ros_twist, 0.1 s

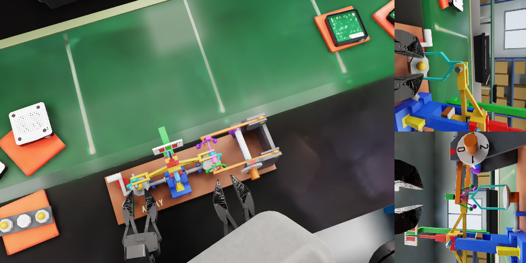R 288 -78 203, 99 1 14, -1 100 0, 27. L 352 128 64, 95 -19 -26, -19 -98 0, 27. Camera 153 38 1142, 28 -9 -96, -32 -95 0

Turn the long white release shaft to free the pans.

right_twist: {linear: {x: 0.000, y: 0.000, z: 0.000}, angular: {x: 0.00, y: 0.00, z: 0.00}}
right_gripper: {position: 0.028}
left_twist: {linear: {x: -0.054, y: 0.012, z: 0.016}, angular: {x: 0.00, y: 0.00, z: 0.00}}
left_gripper: {position: 0.026}
